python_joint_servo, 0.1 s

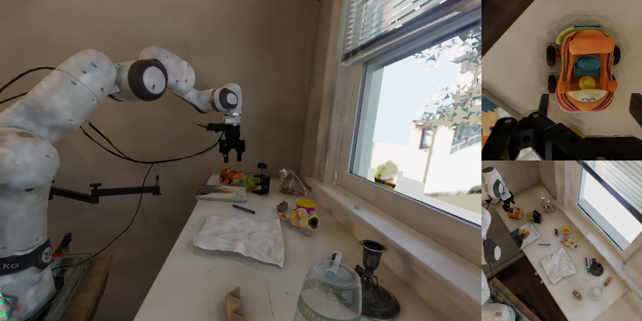R joints 40 38 -2 -62 -6 101 100, 594 446 97, 7 -9 -99, 86 51 1, 83. Camera 303 -588 253, 30 94 -14, 95 -29 9
arm.servo_j([0.699, 0.669, -0.028, -1.089, -0.103, 1.758, 1.741])
arm.gripper.move(0.083)

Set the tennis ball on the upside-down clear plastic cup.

arm.servo_j([0.710, 0.644, -0.101, -1.102, -0.216, 1.710, 1.732])
arm.gripper.move(0.088)
